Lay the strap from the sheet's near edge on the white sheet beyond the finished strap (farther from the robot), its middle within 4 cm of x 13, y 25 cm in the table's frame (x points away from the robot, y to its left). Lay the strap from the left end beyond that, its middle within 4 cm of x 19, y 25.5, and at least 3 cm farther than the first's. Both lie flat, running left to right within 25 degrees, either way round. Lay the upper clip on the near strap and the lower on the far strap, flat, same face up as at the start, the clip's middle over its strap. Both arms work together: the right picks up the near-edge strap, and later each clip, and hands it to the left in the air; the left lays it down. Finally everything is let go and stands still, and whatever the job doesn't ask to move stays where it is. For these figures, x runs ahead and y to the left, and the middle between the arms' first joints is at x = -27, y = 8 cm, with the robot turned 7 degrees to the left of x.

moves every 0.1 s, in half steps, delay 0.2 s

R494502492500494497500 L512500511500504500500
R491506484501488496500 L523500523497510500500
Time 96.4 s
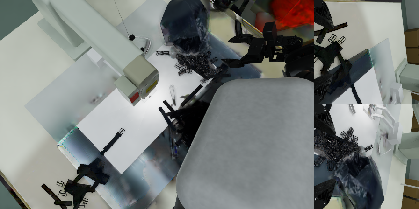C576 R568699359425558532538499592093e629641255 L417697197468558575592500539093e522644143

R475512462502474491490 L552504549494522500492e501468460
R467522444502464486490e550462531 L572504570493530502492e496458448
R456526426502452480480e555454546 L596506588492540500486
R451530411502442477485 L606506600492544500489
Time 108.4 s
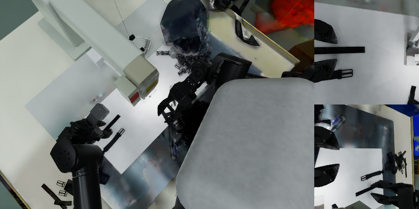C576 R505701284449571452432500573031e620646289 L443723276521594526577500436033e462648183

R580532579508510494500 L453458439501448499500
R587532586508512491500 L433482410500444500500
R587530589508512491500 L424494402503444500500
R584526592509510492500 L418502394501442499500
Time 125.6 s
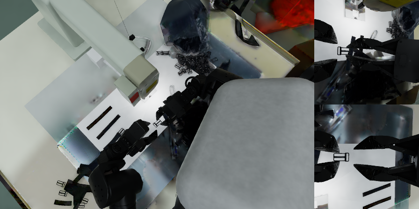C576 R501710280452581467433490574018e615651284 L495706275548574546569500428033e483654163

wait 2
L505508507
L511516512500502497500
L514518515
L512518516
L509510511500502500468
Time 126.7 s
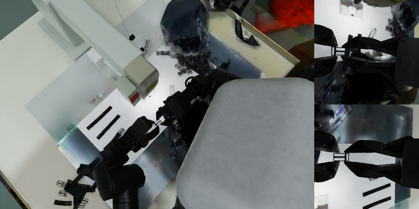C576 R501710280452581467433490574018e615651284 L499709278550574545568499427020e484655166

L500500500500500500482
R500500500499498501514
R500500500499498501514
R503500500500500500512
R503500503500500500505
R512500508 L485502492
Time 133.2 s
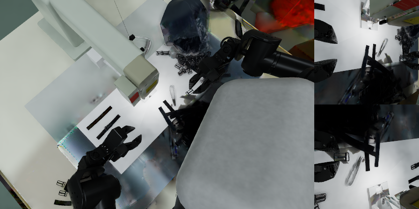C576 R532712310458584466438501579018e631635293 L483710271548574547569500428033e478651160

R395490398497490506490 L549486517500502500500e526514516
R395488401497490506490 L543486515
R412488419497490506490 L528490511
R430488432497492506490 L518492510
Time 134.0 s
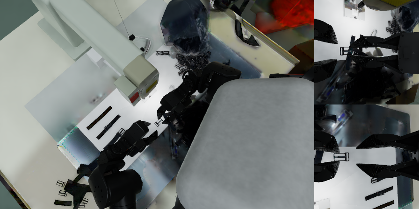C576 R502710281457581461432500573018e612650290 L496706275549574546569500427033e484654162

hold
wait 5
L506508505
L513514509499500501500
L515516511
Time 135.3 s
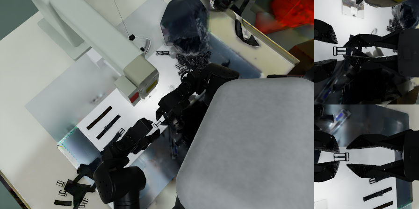C576 R501709280457581460432500573018e611651290 L499710277549574546568500427025e485655165

L503500500500500500482
L503500500500500500482
L503500500500500500482
R500500500500498500516
R500500500500498500516
R499500501500500500513
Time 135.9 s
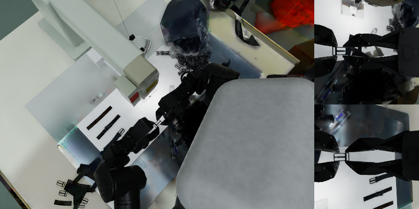C576 R501709280457581460431500573019e611651290 L499710277548575546568500427020e485655165

R503502500499500499506
R515500511 L484502494
R524498521 L470504489501496499490
R555494546 L429510477501490499490
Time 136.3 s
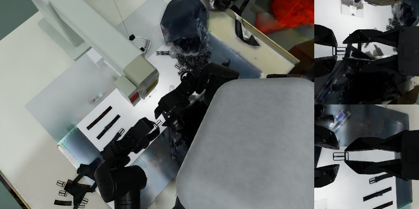C576 R502709281457581459431500573033e613649291 L499709277549574546568500427020e484655164

R576488562 L400516467501486499490
R595488582 L367520475503482500490
R603486586 L353522487503482500490
R592488577 L346520510503480500490
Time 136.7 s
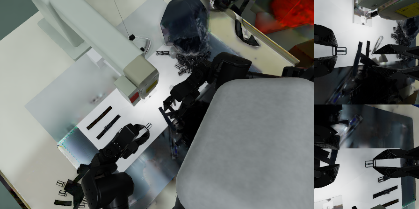C576 R515707292457580459431500572033e622643293 L482712273547572551573500432020e481653162

R577494566 L347514530503480500490
R552496541 L353512548504480498490
R534500528 L359512556504482498490
R516500509 L375514552503484497490
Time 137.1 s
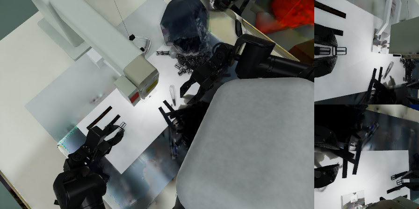C576 R529704305457581460431500573033e632634294 L454716277541570558582501442020e473652169

R507502504 L392516546503486497490
L434534529501492499490
L467550516
L490548505
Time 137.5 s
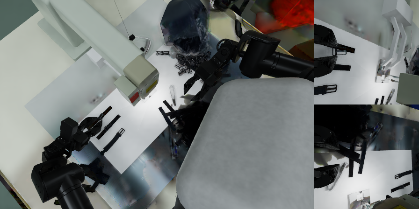C576 R531704306457581460431500573033e634633294 L433720286536568563586501450020e466650182

L494534500
L496514502
L497504500
L496498502
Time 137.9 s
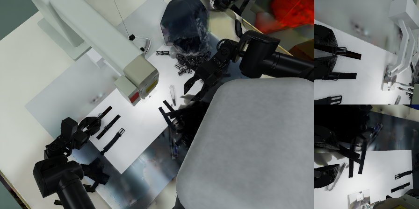C576 R531704306458581460431500573033e634633294 L432727286537569563587500450020e464650188

L496498502
L496498502
hold
hold
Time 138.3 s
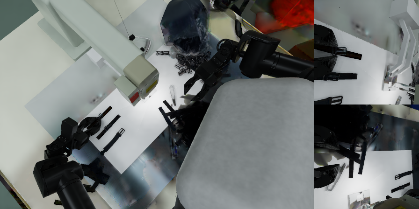C576 R531705306458581460431500573033e634633294 L432728287537569563587500450020e464650188

hold
L500500500501498499515
L500498500501498499515
L500498500500500500513
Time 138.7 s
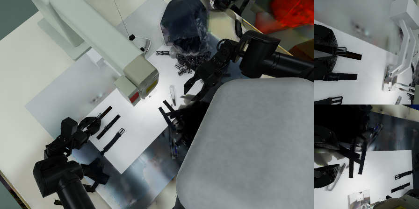C576 R531705306458581460431500573033e634633294 L432728287536569563587500450020e464650188

L500498500500500500506
L501488499
L501474499
L492448488
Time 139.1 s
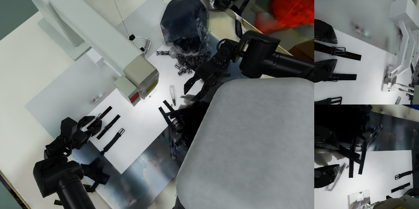C576 R531705306458581460431500573033e634633294 L432727287536568563587500450033e464650187

L483428477
L471434466
L471446461
L477468466
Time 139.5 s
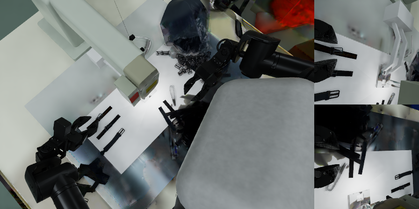C576 R531705306458581460431500573033e634633294 L430716284537568563587500450033e463649182

L485480478
L495492490
L500498494
hold
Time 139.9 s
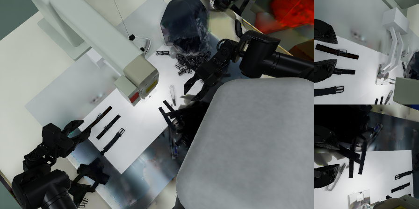C576 R531705306458581460431500573033e634633294 L426710279536568563587500450033e462648177

hold
hold
hold
hold
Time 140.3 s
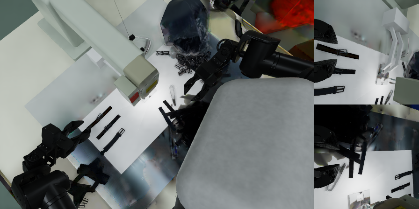C576 R531705306458581460431500573033e634633294 L426710279536568563587500450033e462648177

hold
hold
hold
hold
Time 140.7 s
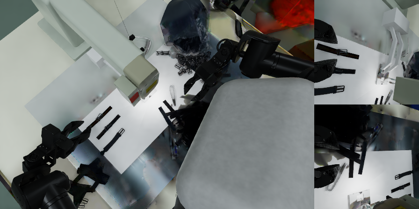C576 R531705306458581460431500573033e634633294 L426710278536568563587500450033e462648177

hold
hold
hold
hold
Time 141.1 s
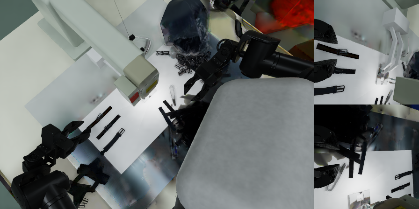C576 R531705306458581460431500573033e634633294 L426710278536568563587500450033e462648177

done
